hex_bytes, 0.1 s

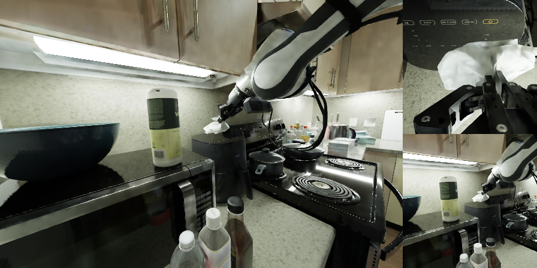R 88 29 573, -44 66 61, -81 0 -58, 10. Camera 420, -1 15 99, 100 5 0

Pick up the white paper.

7D08128A77F98027F3FFE
